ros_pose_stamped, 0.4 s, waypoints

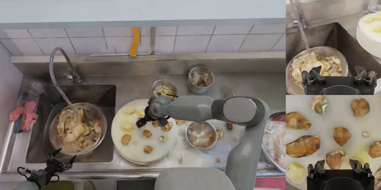R 455 70 123, 10 28 -95, -63 76 16, 69. L 290 456 135, 74 -30 -60, -39 -92 -2, 89. Camera 54 53 1255, 45 1 -89, 0 -100 -1
right_pose: {position: {x: 0.4550, y: 0.0703, z: 0.1228}, orientation: {x: -0.322, y: 0.934, z: 0.119, w: 0.095}}
right_gripper: {position: 0.0689}
left_pose: {position: {x: 0.2899, y: 0.4557, z: 0.1351}, orientation: {x: 0.876, y: -0.186, z: 0.438, w: 0.079}}
left_gripper: {position: 0.0894}

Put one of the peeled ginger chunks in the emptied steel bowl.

right_pose: {position: {x: 0.4496, y: 0.0960, z: 0.1483}, orientation: {x: -0.519, y: 0.828, z: 0.157, w: 0.141}}
right_gripper: {position: 0.0692}
